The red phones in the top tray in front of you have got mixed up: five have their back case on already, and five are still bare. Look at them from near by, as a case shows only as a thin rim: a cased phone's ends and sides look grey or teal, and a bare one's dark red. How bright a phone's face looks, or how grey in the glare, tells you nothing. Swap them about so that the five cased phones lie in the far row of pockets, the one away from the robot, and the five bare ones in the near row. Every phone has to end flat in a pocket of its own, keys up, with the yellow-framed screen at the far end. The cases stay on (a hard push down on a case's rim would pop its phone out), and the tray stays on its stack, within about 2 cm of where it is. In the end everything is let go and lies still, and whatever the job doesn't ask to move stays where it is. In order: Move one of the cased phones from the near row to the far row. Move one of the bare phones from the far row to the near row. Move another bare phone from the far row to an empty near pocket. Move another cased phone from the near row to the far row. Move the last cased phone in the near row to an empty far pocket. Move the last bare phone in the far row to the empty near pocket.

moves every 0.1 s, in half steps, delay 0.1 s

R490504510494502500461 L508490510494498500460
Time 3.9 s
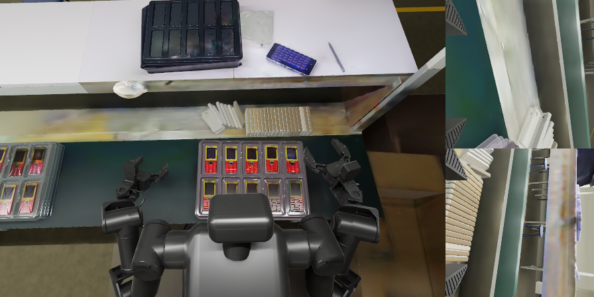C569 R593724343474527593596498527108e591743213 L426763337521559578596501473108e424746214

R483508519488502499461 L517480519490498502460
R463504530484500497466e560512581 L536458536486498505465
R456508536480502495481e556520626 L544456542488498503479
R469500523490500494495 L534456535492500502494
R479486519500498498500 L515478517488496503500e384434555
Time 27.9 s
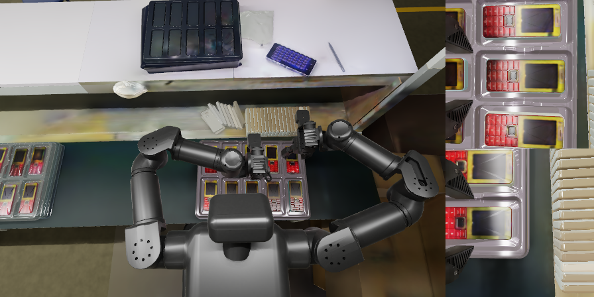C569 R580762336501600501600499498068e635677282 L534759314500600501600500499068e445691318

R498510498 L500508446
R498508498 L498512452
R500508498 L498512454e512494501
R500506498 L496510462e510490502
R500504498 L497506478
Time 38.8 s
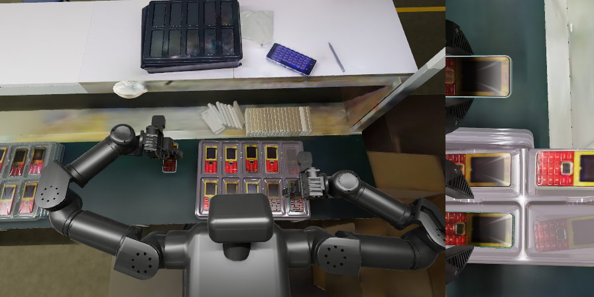C569 R578763294501600501600499499067e643685248 L442760336500600500600500499060e384678277

R516508499
R516508499
R510504502
R504502500
hold
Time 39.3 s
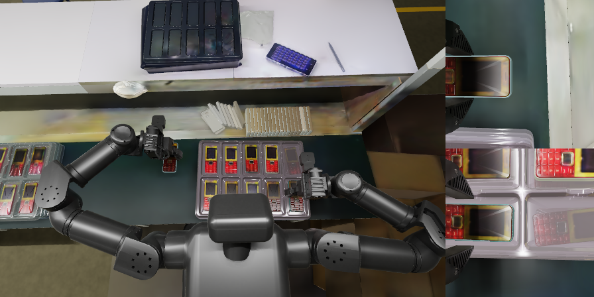C569 R580764294501600500600499499067e643684246 L442760336500600500600500499060e384678277

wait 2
R500504500
R498510498
R498520498
R498528496
R496526496
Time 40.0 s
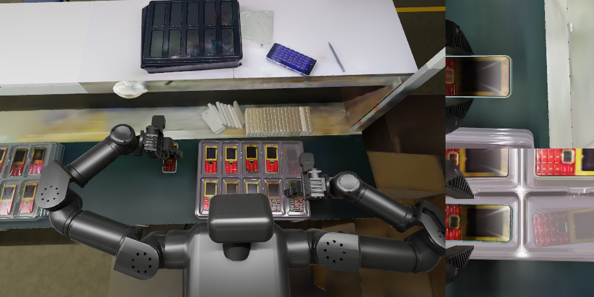C569 R580767294501600501600499499067e643684246 L442760336500600500600500499060e384678277

R494520496
R496510498498500500476
R500504498500500500476
R500502500500500500481
R500500500500500500485
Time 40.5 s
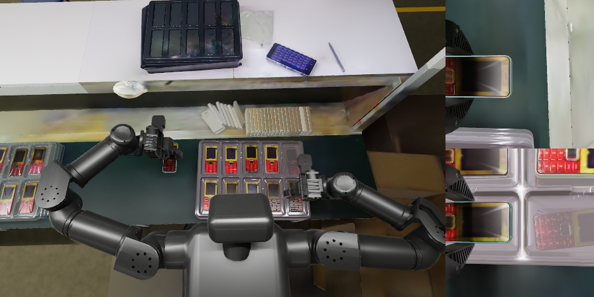C569 R580770294501600501600499498059e643684248 L442760336500600500600500499060e384678277

R500478500500500500486
R500454500500498500486
R499454516
R497466532e499484526
R500474554e498482548
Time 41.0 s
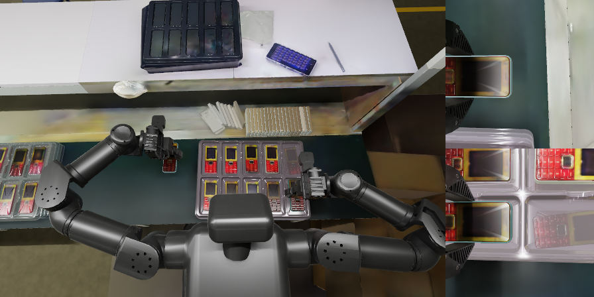C569 R579763296500600501600500499058e643683249 L442760336500600500600500499060e384678277

R501478566
R502488546
R500494548
R499494562
R499494562
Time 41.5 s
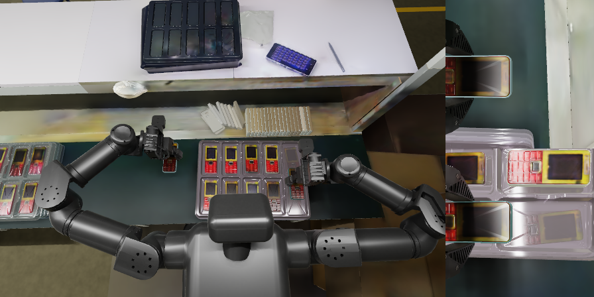C569 R580760309501600500600499499058e642681260 L442760336500600500600500499060e384678277

R499496562
R499498568
R499496562
R498502552
R498506548
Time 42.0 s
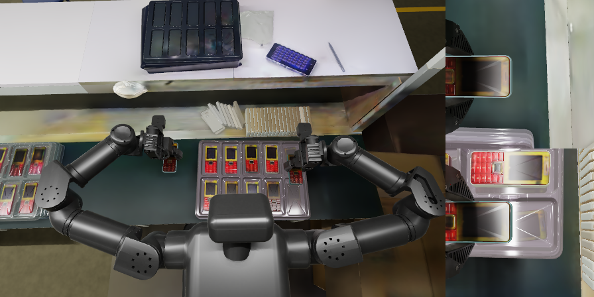C569 R580760322501600501600499499058e639680271 L442760336500600500600500499060e384678277

R500508544
R500506534
R499504524
R499506518
R499508516
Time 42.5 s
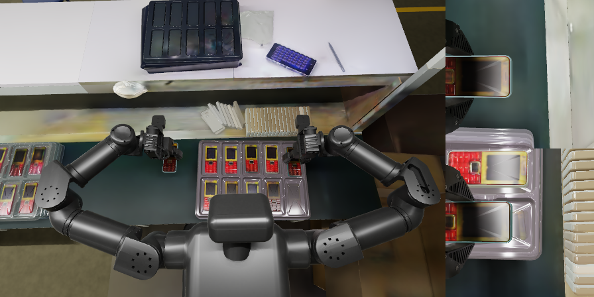C569 R580761331501600501600499499058e636680278 L442760336500600500600500499060e384678277

R499508516
R499506514
R501506514
R501508514
R500506510
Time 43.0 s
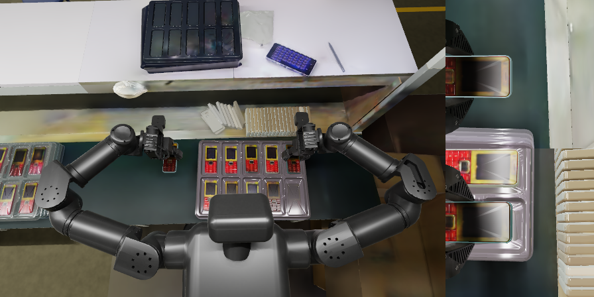C569 R580763335501600501600499499058e635680280 L442760336500600500600500499060e384678277

R498504504
hold
hold
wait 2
R500508500
R502516500
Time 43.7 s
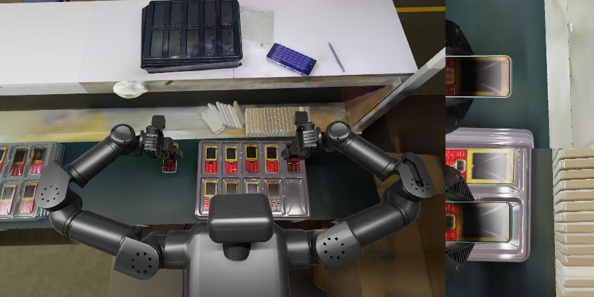C569 R579764336501600501600499499058e635681282 L442760336500600500600500499060e384678277

R502524500
R500528500
R500524498
R500518498
R500510500498502500514
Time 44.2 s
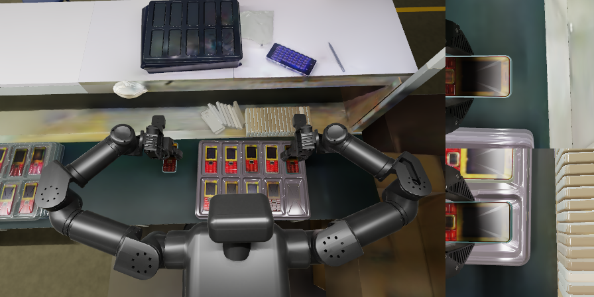C569 R580770336501600501600499499058e634682282 L442760336500600500600500499060e384678277

R500504500498502500512
R500500500500500500509
hold
R500476500
R500452500
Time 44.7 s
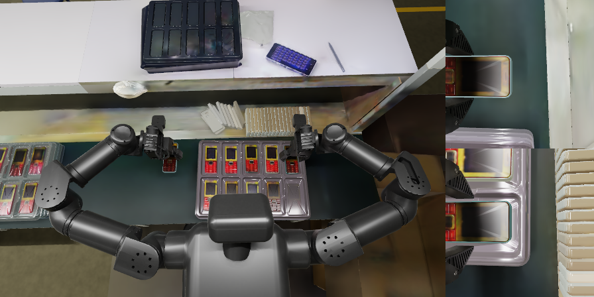C569 R580769335501600500600499499068e634682283 L442760336500600500600500499060e384678277

R482450503
R466464504
R444474503
R432476503
R444482503
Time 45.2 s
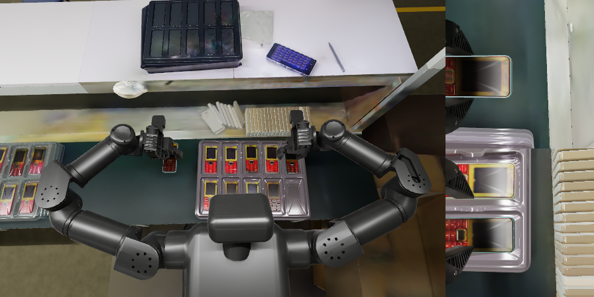C569 R572761336501600500600499498068e632680285 L442760336500600500600500499060e384678277

R444490501
R434496501
R426498499
R426498497
R426498499
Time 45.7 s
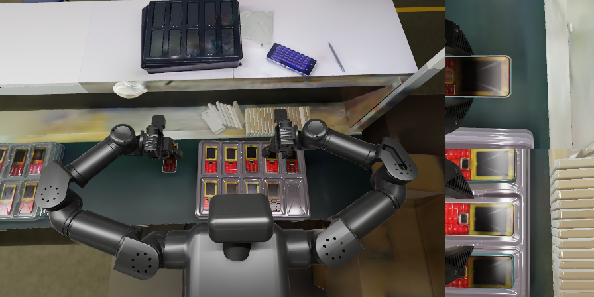C569 R555760336501600501600499498068e624680296 L442760336500600500600500499060e384678277

R426498497
R428498499
R426498499
R428498499
R428498499
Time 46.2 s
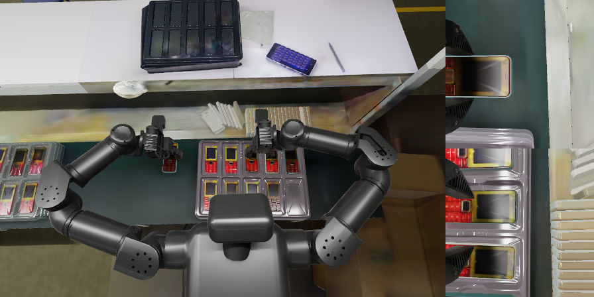C569 R539760336501600501600499499068e614680305 L442760336500600500600500499060e384678277

R426498501
R428498501
R428500501
R426500501
R428498501
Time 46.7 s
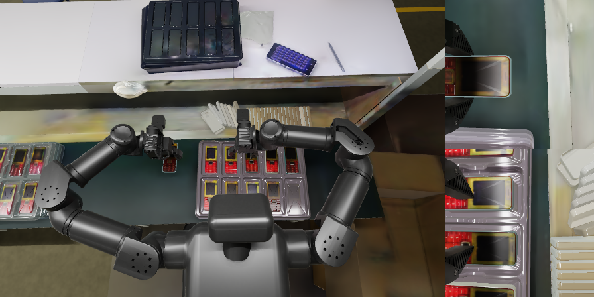C569 R521760336501600501600499499068e600681314 L442760336500600500600500499060e384678277

R428498501
R426498501
R428498499
R434502499
R440508501
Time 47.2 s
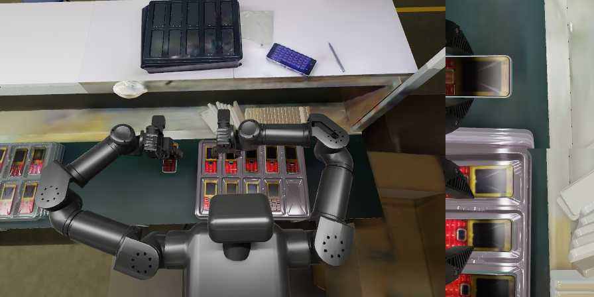C569 R503760337501600501600499499068e584682319 L442760336500600500600500499060e384678277

R450510500e452524506
R460508500e462524504
R472504499
R478504501
R480506503
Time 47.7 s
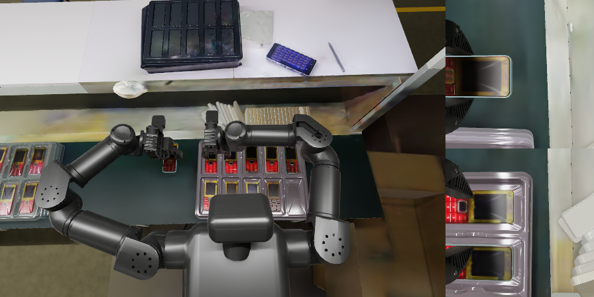C569 R493762337501600500600499499068e574686321 L442760336500600500600500499060e384678277

R482508501
R486508501
R488508501
R486508501
R486508501
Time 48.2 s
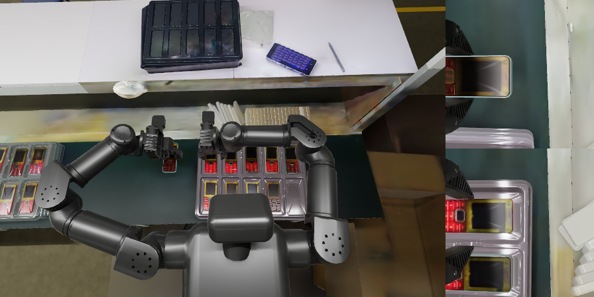C569 R489764336501600500600499499068e571687321 L442760336500600500600500499060e384678277

R490506502
R496504502
Re498510498
hold
hold
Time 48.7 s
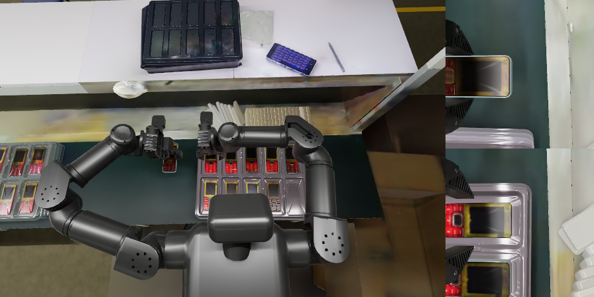C569 R488765336501600500600499499068e569688321 L442760336500600500600500499060e384678277

hold
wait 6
R500504502
R500508504500502500500
R498520502
R498530500
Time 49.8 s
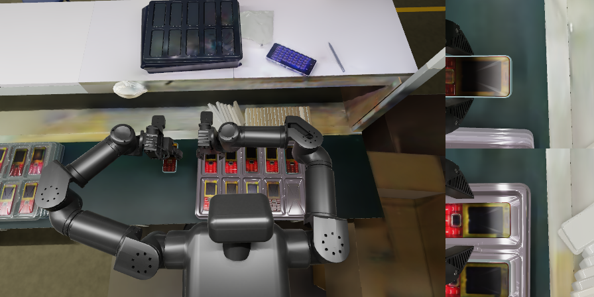C569 R488765337501600501600499499068e569689321 L442760336500600500600500499060e384678277

R500530498
R500522498
R498512498500500500475
R498506496500500500475
R498502496500500500481
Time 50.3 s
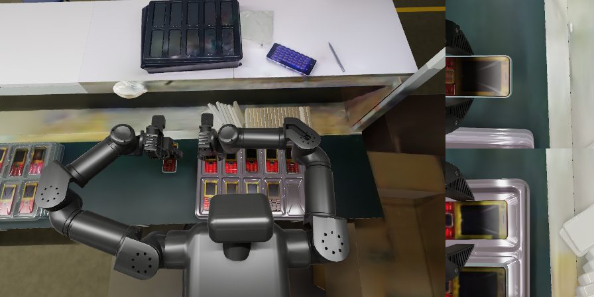C569 R488770338501600501600499498055e569690320 L442760336500600500600500499060e384678277

R500500498500500500489 Le502486502
R500478498500500500489 Le502486502
R498454496500498500489
R512450493 L506502502
R526462489 L514502499
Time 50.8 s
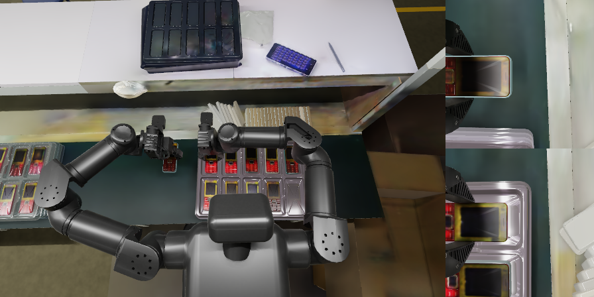C569 R488765337501600500600499499055e570689321 L442760336500600500600500499060e384677278

R547474478 L524500499
R557474471 L530500499
R547482478 L524500499
R547490478 L526500499
R557496471 L530500501
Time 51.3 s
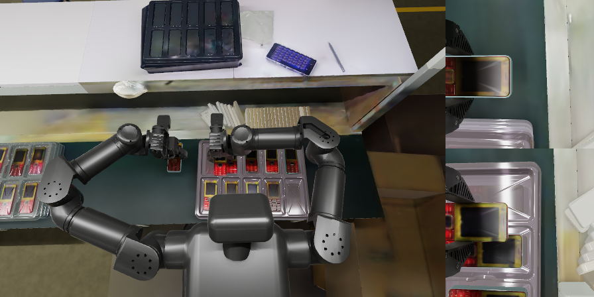C569 R500760331501600500600499499055e583686319 L448760336500600500600500499060e386676281

R563496471 L532502499
R565498469 L530502499
R567500469 L532500499
R565500469 L532500499
R565500469 L532500499
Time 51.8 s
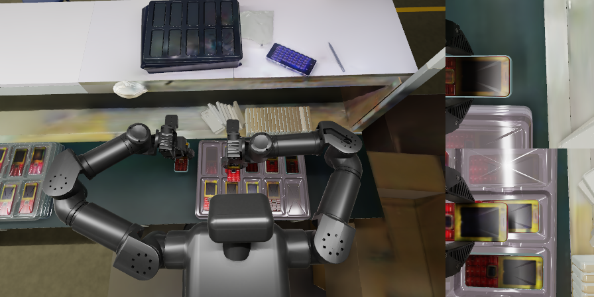C569 R516759324500600501600500499055e599685314 L457760336500600500600500499060e389675286

R567500467e563480469 L532502499
R563500469e559478467 L530502501
R565498471 L530502501
R567498469 L532500501
R563500469 L530500499
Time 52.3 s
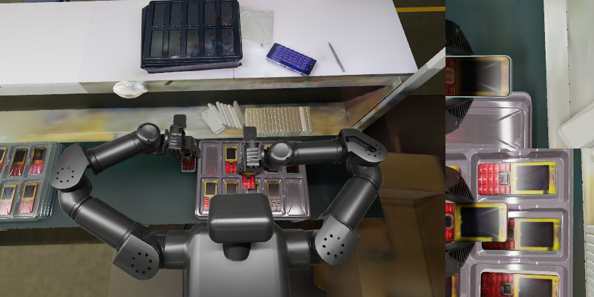C569 R532759316501600501600499499055e614683305 L465760336500600500600500499060e393674291

R561500469 L528500499
R565500467 L530500501
R563498469 L530502501
R563498467e553486436 L530502501
R565500467e551488430 L530502501
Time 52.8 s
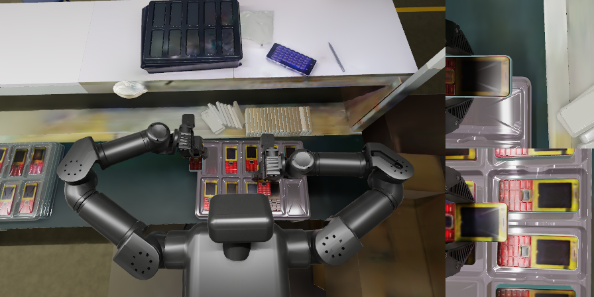C569 R547759309501600500600499499055e628682290 L473760337500600500600500499060e398673296

R563500469 L528500501
R561498469 L528504501
R563498467 L530508501
R561500469 L528510501
R557504471 L526510503e517512515
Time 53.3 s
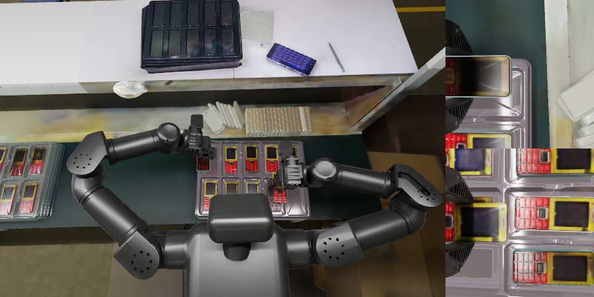C569 R562759302501600501600499499055e638681273 L480761336500600500600500498060e402673300

R549506474 L522510503e515514513
R541508478 L518510501
R533508480 L514508503
R521506485 L508506506
R516506489 L504506504
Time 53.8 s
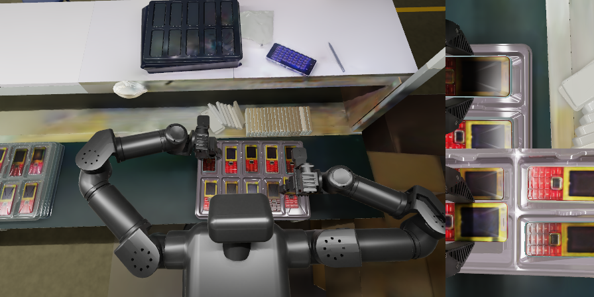C569 R573761297501600501600499499055e643682257 L486762336500600499600500498060e406676303

R514508489 L504506504
R514508489 L504506504
R512506491 L504504504e502508502
R512506493 L502504504e500510502
R512506493 L502506504
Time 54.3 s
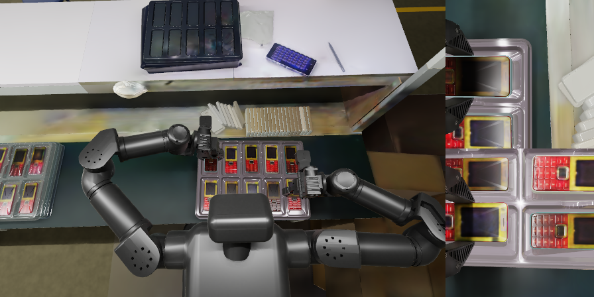C569 R577762295501600501600499499055e643682251 L488763336500600499600500498060e407677304

R512508493 L500506504
R508506496 L500504504
R504504496 L498502504
L496502504
L496502504
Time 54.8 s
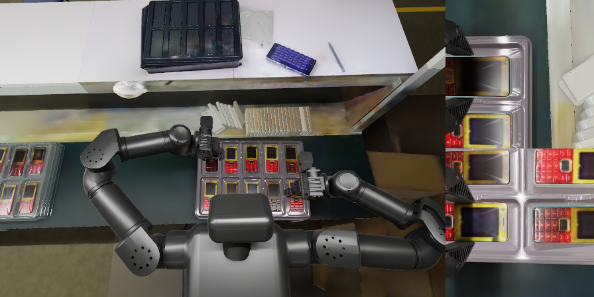C569 R578763294501600501600499499055e643682248 L489764336500600499600500499060e407678305

L496502502
L498500504
hold
hold
hold
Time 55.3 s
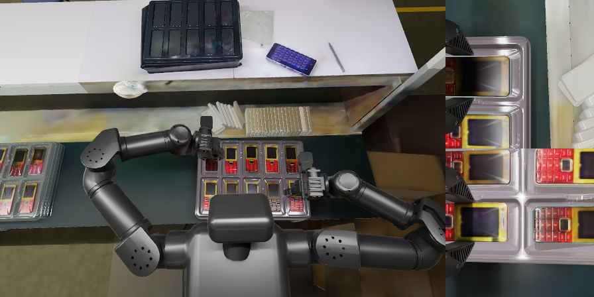C569 R578763294501600501600499499055e643682248 L488764337500600500600500499060e408678305

hold
R502508500 L500508500
R504516498 L498516502
R504524498 L498526500
R502528498 L500530498
R502524500 L500526496
R500518500 L500520496
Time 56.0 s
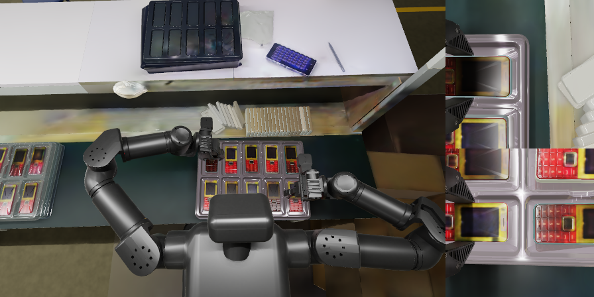C569 R579768293501600501600499499055e643683248 L488769337500600500600500499060e408680305

R500508500500502498514 L500512498500498500514e498518498
R500504500500500500514 L500506498500500500509e496518498
R498500500500500500512 L500502498498500500507
R500498500500500500505 L500500496
R500476500 L500476498
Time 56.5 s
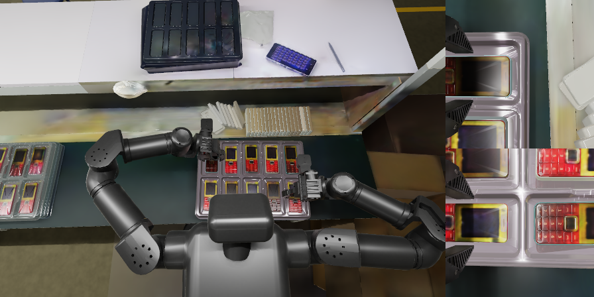C569 R579770294501600501600499498068e643683248 L488770338499600500600501499068e408682305

R500452500 L500454496
R504450508 L494448502
R510458510 L488460503
R518450507502500500540e501482480 L480452499502500500540
R524436507502500500540e501476476 L474436497500500500540
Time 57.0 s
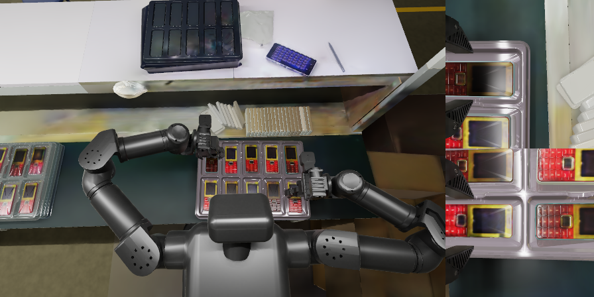C569 R580759293500600500600500499076e644681245 L486760337499600500600501499075e405678303

R528440507502502498532 L476438501500500498532
R522450509502502498514 L480448503502500498515
R512472507 L486472501
R506490508 L496488500
R502498504
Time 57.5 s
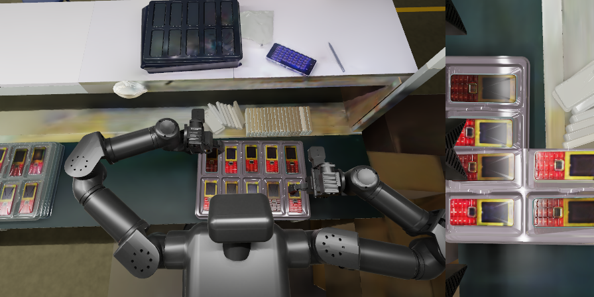C569 R584749293501600500600499499108e643679242 L482750337500600500600500499108e402674299

R502498504
hold
hold
hold
hold
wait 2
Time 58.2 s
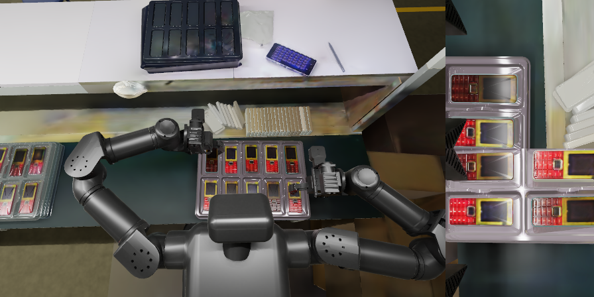C569 R584749294501600500600499498108e643679242 L482750337500600500600500499108e401674299

hold
hold
hold
hold
hold
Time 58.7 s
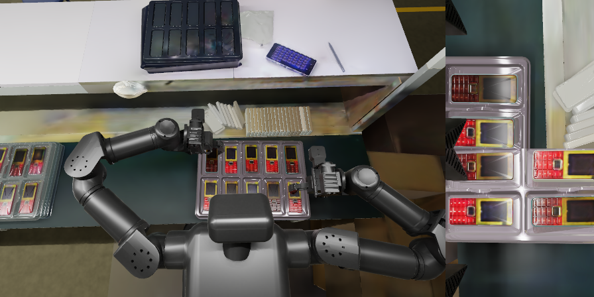C569 R584749294501600501600499498108e643679242 L482750337500600500600500499108e401674299

hold
hold
hold
hold
hold
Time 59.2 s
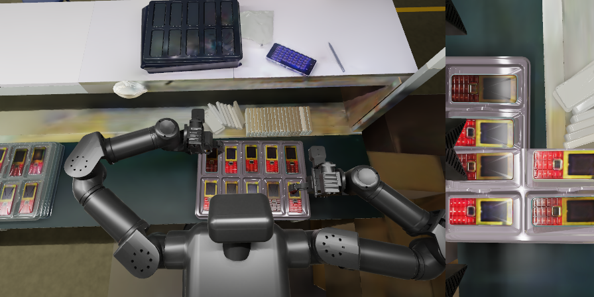C569 R584749294501600501600499498108e643679242 L482750337500600500600500499108e401674299

done
